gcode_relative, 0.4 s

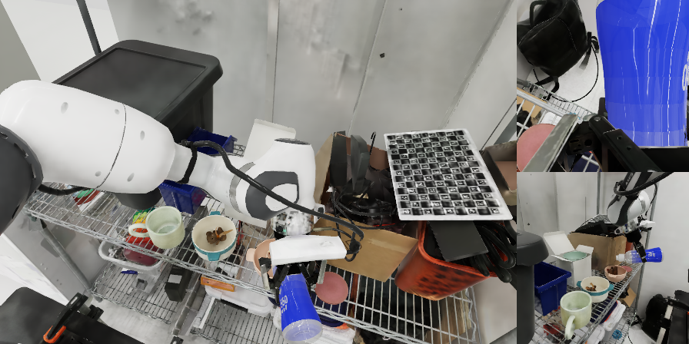R 533 -310 128, -41 -24 -88, -51 86 1, 63. Camera 228 -346 800, 66 27 -70, 40 -92 2

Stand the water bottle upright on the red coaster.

G91 G1 X21.7 Y-23.1 Z-0.7 A14.7 B-20.0 C-3.8 S23.1
